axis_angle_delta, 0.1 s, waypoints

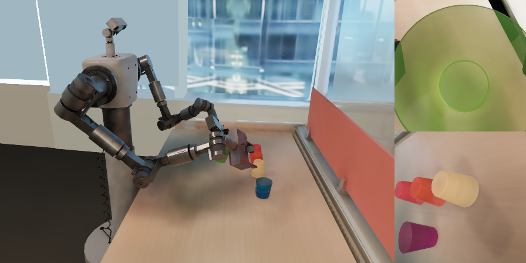R 697 -135 190, 54 64 -55, 11 -70 -71, 94. L 564 -53 195, 30 -86 -42, -48 -51 71, 76. Camera 568 -1498 808, -9 93 -34, 100 10 0

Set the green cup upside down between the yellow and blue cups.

right position: -1.6 1.4 1.5; rotation: 0.99 0.11 -0.12 11.7; gripper: 9.4
left position: 2.9 2.1 1.3; rotation: -0.77 0.45 0.45 12.9; gripper: 6.0
